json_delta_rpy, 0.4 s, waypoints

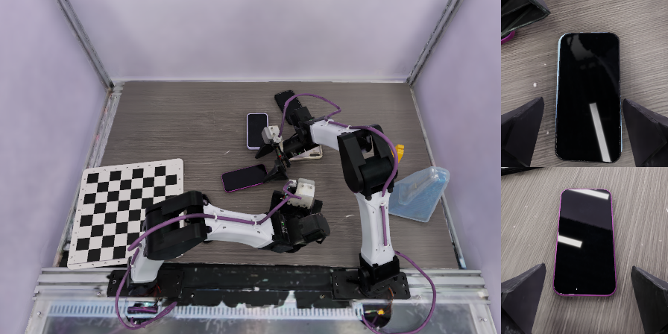R 348 -15 44, -26 90 -34, 96 27 -2, 89. L 204 -107 53, 84 -18 -52, -23 -97 -3, 81. Camera -175 -8 956, 50 3 -87, 1 -100 -2

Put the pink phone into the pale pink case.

{"right": {"position": {"x": 0.7, "y": 2.3, "z": -18.6}, "rotation": {"roll": -0.5, "pitch": -0.4, "yaw": 0.8}, "grip": 1.00}, "left": {"position": {"x": 7.8, "y": -5.3, "z": -3.9}, "rotation": {"roll": 1.4, "pitch": 9.6, "yaw": -1.0}, "grip": 0.89}}
